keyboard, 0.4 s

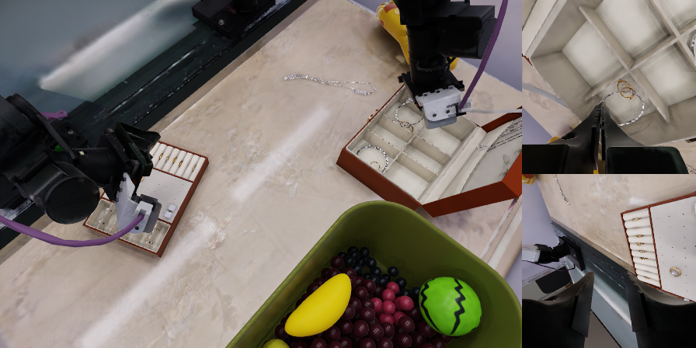R -183 497 295, 64 64 43, -46 76 -45, 39. L 331 560 430, 35 88 -33, -93 34 -10, 2. Camera 622, 0 89 45, 100 0 0

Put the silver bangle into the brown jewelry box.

L> d1 f7 s1 x2
